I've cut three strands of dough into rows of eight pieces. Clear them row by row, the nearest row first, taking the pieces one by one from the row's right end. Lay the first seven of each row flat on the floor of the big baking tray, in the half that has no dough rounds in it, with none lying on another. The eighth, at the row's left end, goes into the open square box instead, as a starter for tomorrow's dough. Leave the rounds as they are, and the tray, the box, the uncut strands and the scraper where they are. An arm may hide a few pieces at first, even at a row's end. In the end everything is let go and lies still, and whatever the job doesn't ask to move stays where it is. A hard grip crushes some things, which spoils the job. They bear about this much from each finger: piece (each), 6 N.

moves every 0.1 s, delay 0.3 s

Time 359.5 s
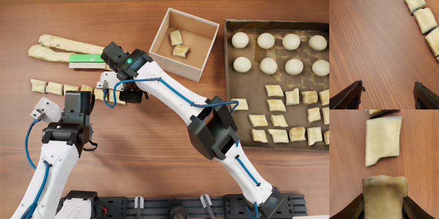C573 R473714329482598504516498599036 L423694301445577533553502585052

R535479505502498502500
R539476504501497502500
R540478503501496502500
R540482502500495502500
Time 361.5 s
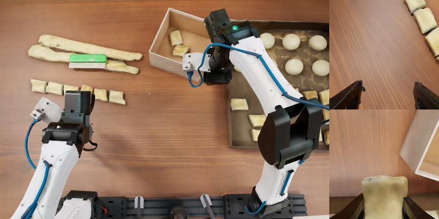C573 R537698335488599501509500600036 L423694301445577533553502585052

R533519490497494502500
R524516489497495502500
R524518491498496503500
R526522494499496503500
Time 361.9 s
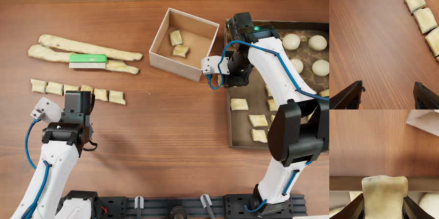C573 R550704335489599497507504600036 L423694301445577533553502585052

R524531492498497503500
R517538489497497503500
R506531487495496503500
R501531488495497503500
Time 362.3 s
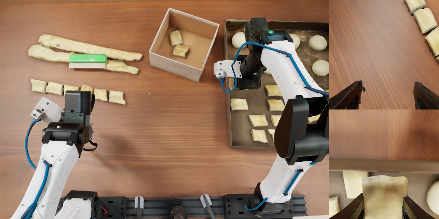C573 R560709334489599497505504600036 L423694301445577533553502585052

R500531492496498503500
R499533491496499503500
R499532488495499503500
R498529488495499503500
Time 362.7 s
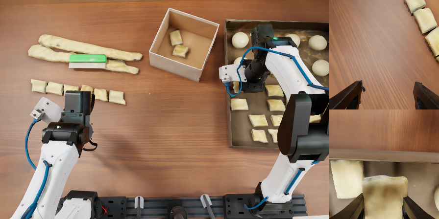C573 R564715335489599498503502600036 L423694301445577533553502585052

R498527488495499503500
R498524488495499503500
R498522487495499503500
R497513494498499503500
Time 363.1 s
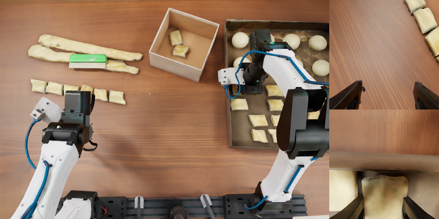C573 R564721335489599498503502600036 L423694301445577533553502585052

R497506500500499503500
R497505499
R496505499
R497505499
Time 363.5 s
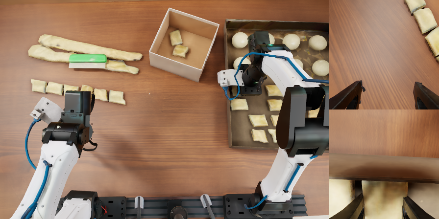C573 R564723335489599498503502600036 L423694301445577533553502585052

R497505499
R497505499
R497505499
R497505499
R498505498
R499505497
R500503497
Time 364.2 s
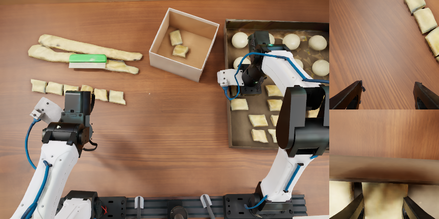C573 R564724335487599498502502600036 L423694301445577533553502585052

R501503497
R500503497
R500502497
R500502497
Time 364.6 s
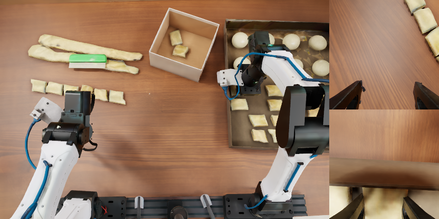C573 R563724335486599498502502600036 L423694301445577533553502585052

R500501497
R500501498
hold
hold
R500500499500500500509
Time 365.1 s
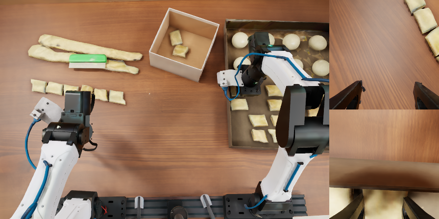C573 R564725335486599498502503600036 L423694301445577533553502585052

R500500499500501500509
R500494501501501500505
R500487503503500500500
R500478503505500500500
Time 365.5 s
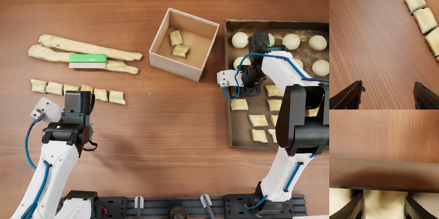C573 R564725335486599497502503600042 L423694301445577533553502585052

R500470505507501500500
R500460505509500500500
R500456504510500500500
R496454503508501500500
R491454502505501500500
